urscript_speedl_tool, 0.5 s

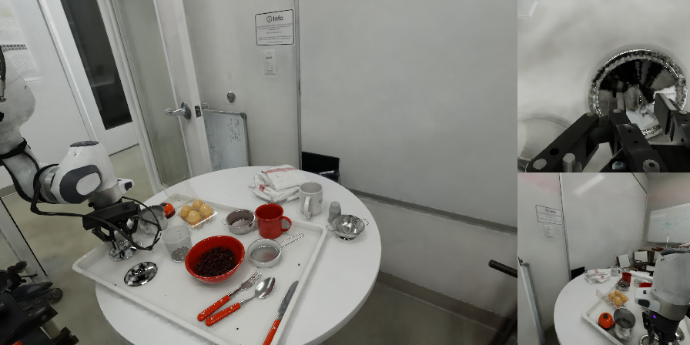R -483 567 686, 0 100 0, -90 0 -44, 30. Camera 598, -4 46 89, 100 9 0

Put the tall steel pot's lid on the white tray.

speedl(in_tool([0.000, 0.000, -0.001, 0.00, 0.00, -0.01]), a=5)
rq_move(254)
